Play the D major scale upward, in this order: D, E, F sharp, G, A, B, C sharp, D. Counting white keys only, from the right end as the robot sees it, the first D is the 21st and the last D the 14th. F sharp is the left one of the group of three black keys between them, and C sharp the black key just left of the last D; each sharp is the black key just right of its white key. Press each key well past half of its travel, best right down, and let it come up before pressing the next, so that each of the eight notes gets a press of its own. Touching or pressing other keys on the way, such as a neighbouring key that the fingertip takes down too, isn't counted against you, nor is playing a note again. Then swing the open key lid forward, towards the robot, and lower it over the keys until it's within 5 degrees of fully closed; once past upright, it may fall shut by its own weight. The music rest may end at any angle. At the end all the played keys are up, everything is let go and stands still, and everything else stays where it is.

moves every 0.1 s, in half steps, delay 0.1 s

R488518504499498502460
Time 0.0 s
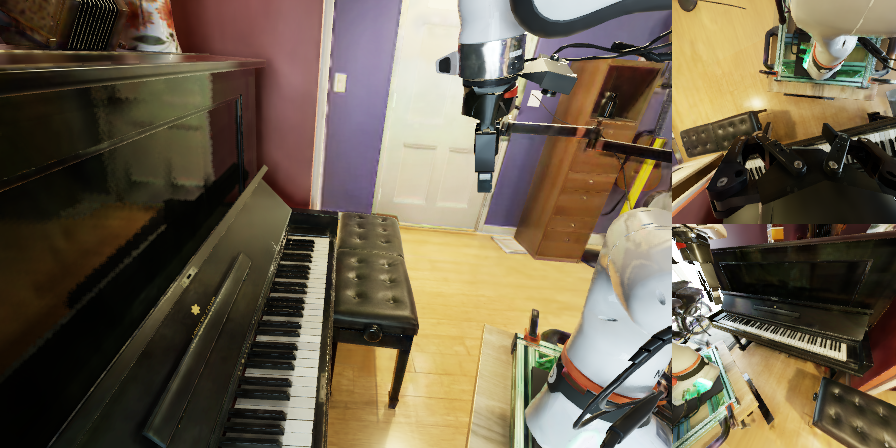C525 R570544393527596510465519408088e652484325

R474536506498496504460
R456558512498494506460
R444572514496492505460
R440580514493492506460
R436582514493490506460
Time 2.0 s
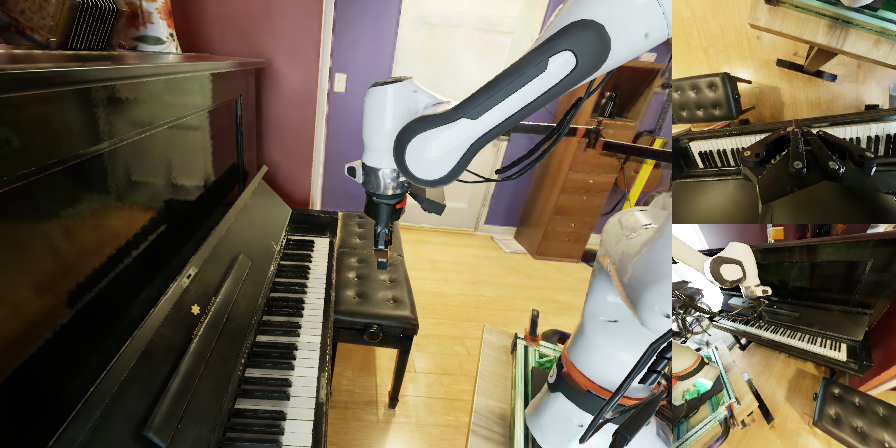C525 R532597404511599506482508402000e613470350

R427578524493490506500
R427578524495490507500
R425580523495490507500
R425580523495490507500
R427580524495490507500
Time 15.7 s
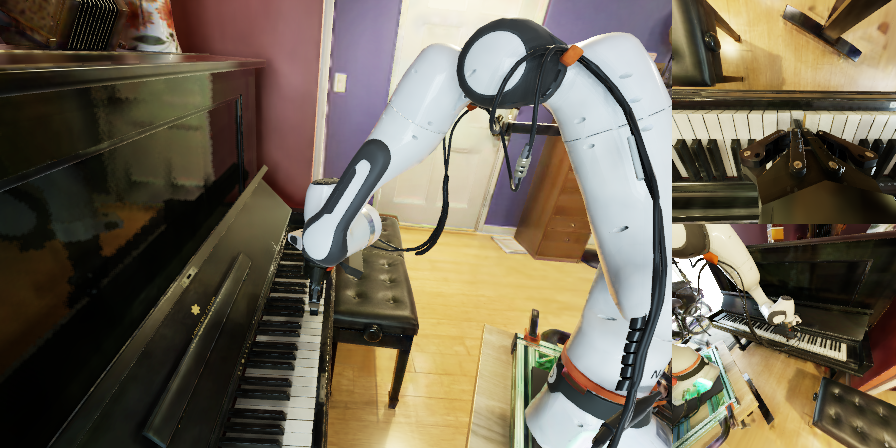C525 R502649430499600499496499400000e562497384

R510460508
R509462519
R516480530
R518498540
R517510531
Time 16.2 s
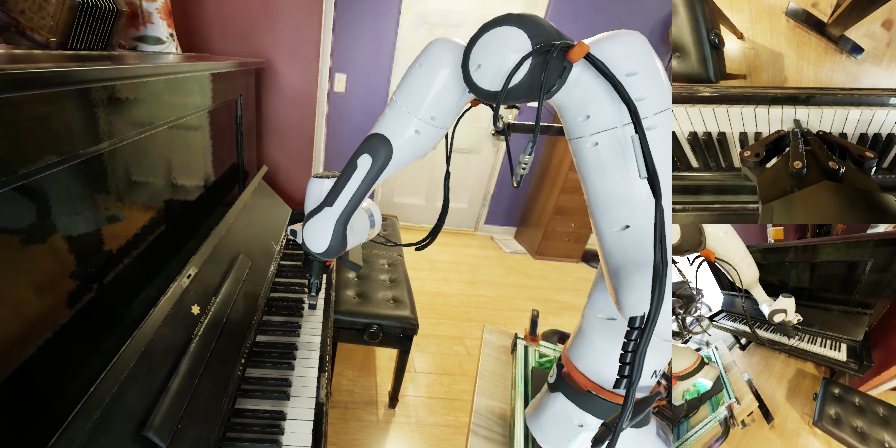C525 R501646434497600500497500400000e563496384

R514520519500498494500
R510522506500498494500
R506518500500498494500
R506516502
R504514502
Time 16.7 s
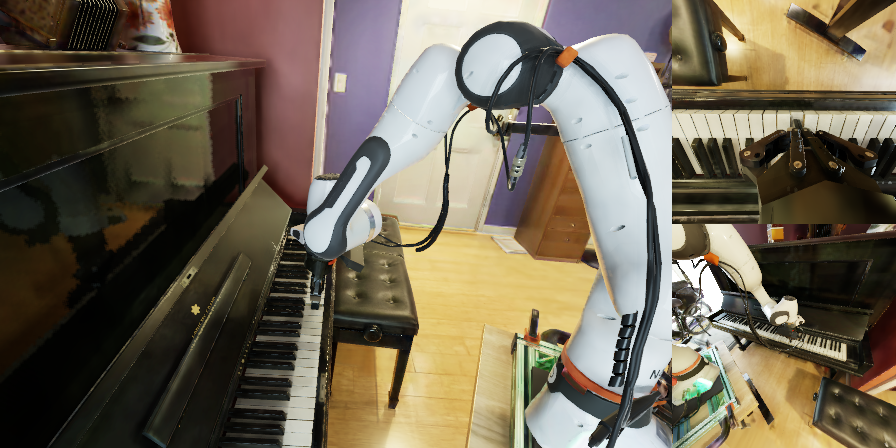C525 R502649436498600499496499400000e563498386

R504516502
R504518502
R503488503
R503460503
R504460512
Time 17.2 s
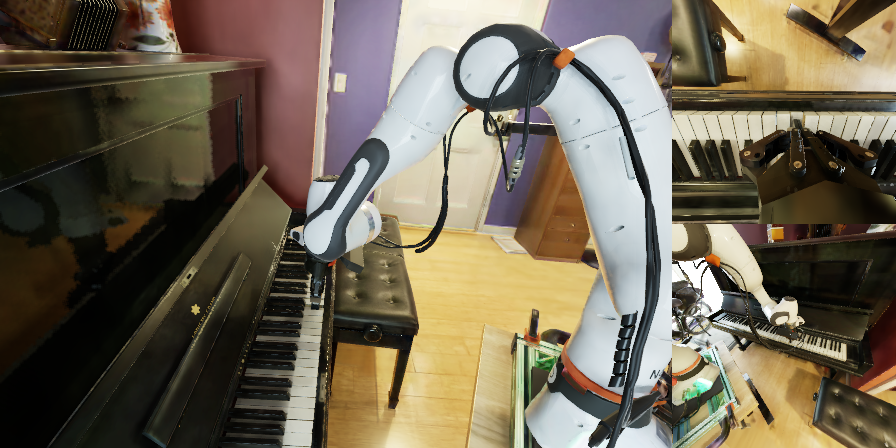C525 R502649436499600499496499400000e563498386

R505462524
R509478536
R517496542500498494500
R520512530499498493500
R516522520499498493500
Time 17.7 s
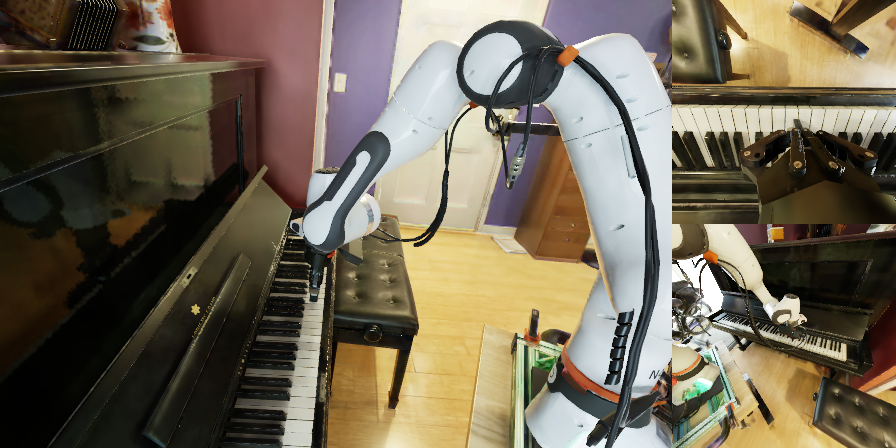C525 R501646441497600500496500400000e564497387

R512524507499498493500
R508520501499496493500
R506516500500496496500
R504514502
R504514502
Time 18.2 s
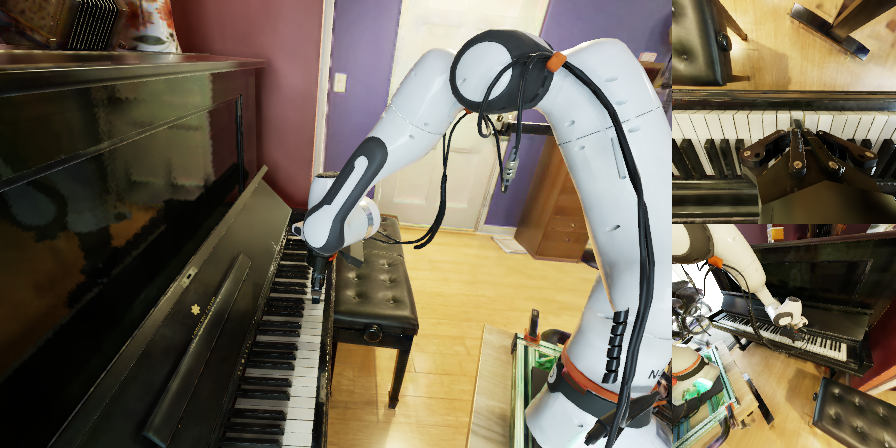C525 R502649442498600500496500400000e563499388

R504518502
R504482502
R504450502
R486448518
R471450533
R459468546500498494500
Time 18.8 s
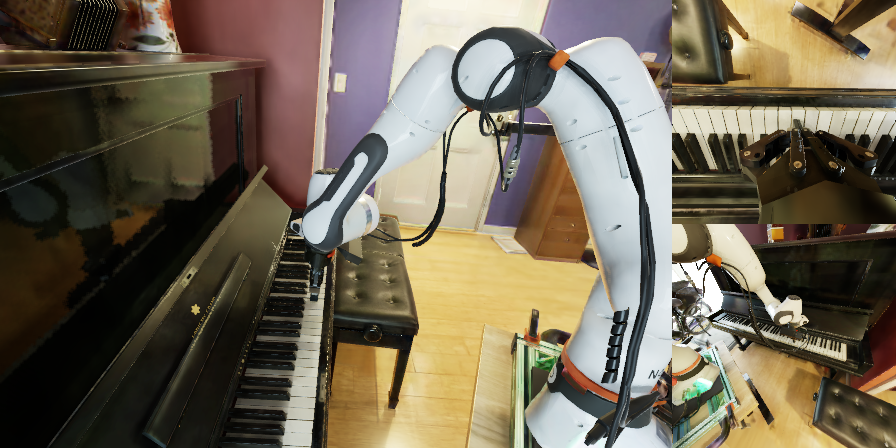C525 R499645444497600500497500400000e563499389

R451486555499498493500
R465508542499498493500
R481526529499498491500
R498532514499498491500
R506528507499498491500
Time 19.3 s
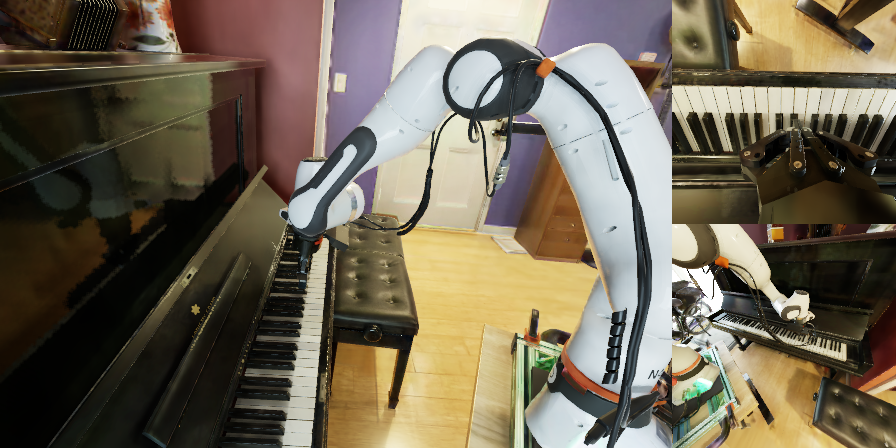C525 R492644450497600500497500400000e561502390

R507520505500500494500
R507516505500500494500
R507516505
R507518505
R507490505
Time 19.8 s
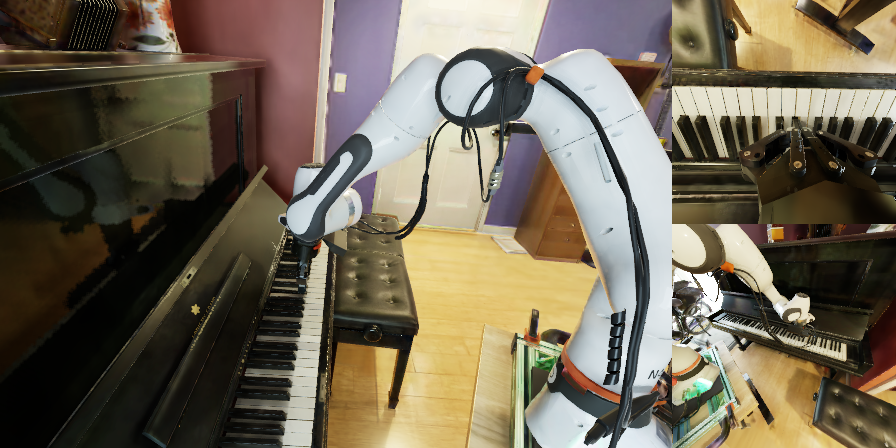C525 R492647450498600499497499400000e560505392

R507462503
R527464507
R548468509500500494500
R566486508500498494500
R576498506499498493500
R569504501500498494500
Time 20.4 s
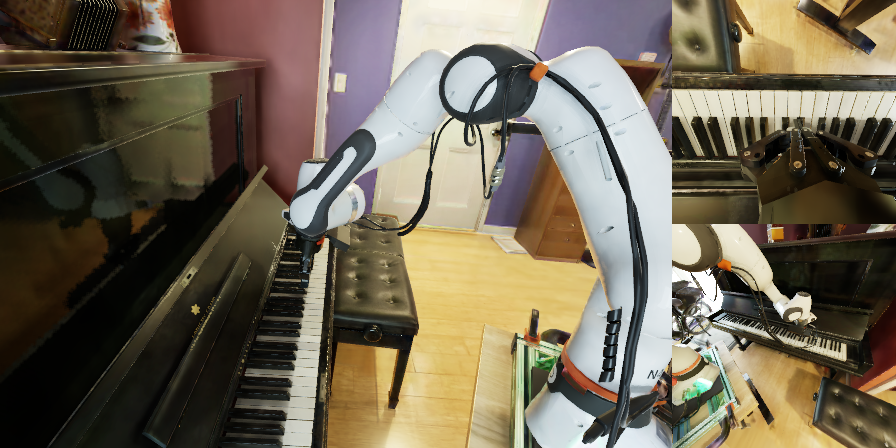C525 R496645453498600499496499400000e562503392

R557504498502498494500
R540498493
R528498490
R521500491
R518504492
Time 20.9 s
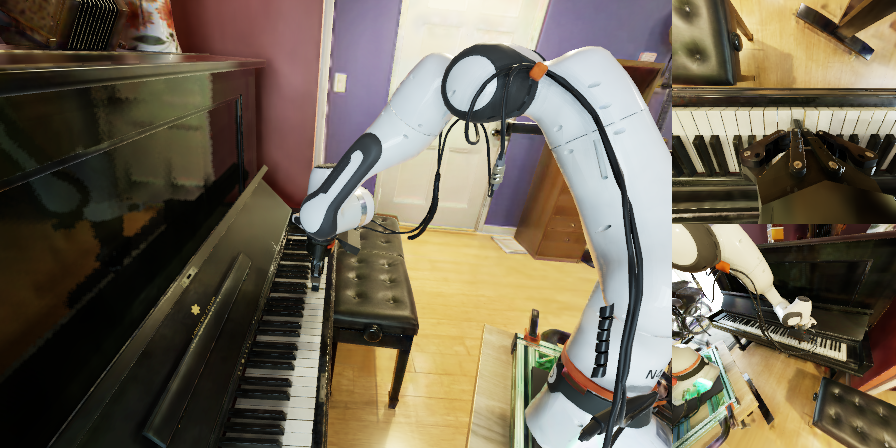C525 R501648454498600499496499400000e563503394

R518504492
R518510494
R515514495
R515514495
R514510497
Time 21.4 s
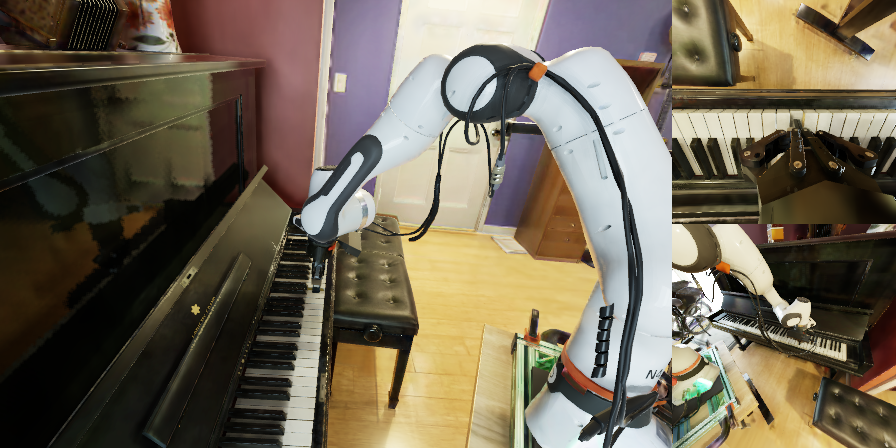C525 R502649454499600499496499400000e563503393

R512506496
R512506496
R512506496
R512506496
R512506496
R512506496
R512506496
R507478499
R500450500
R496436500500504500500
R494424500497510501500
R487410495490524504540
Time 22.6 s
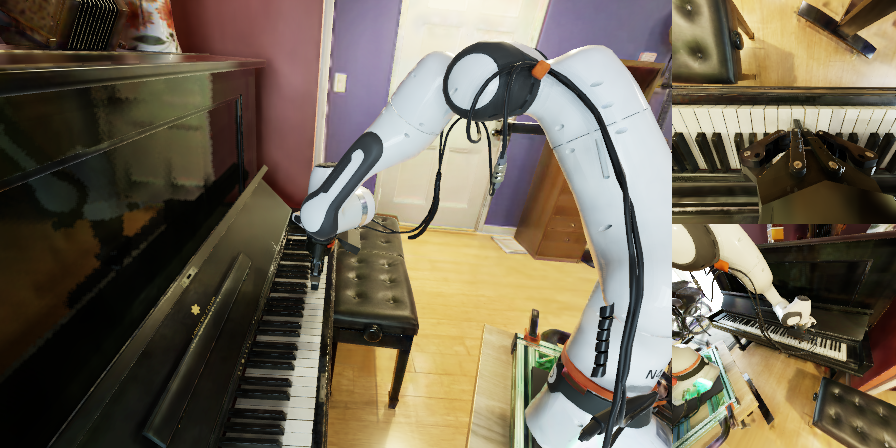C525 R500644455497600500495500400000e565501393

R480400492484536508540
R470394490480544511540
R465392490479546513540
R460396487478548512540
R458400487478548512539
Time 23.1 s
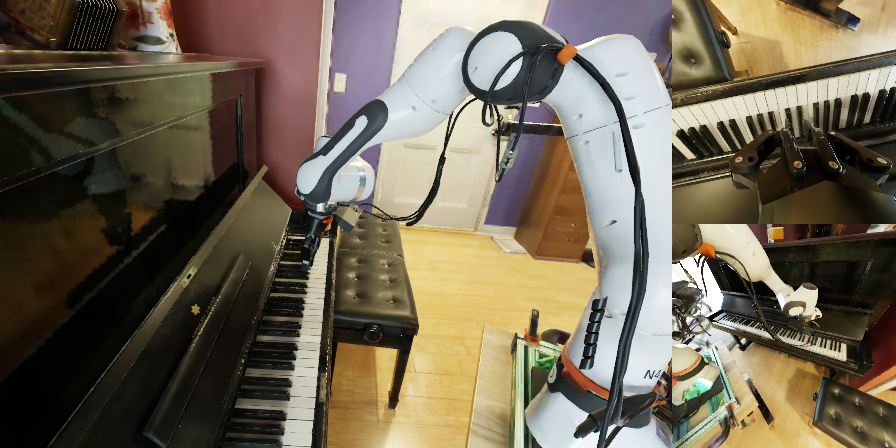C525 R492627456485599493472489405039e569496391

R454406485478548512530
R452408486477548514521
R452412486477548514512
R451414488478548512500
R449418487478548512500
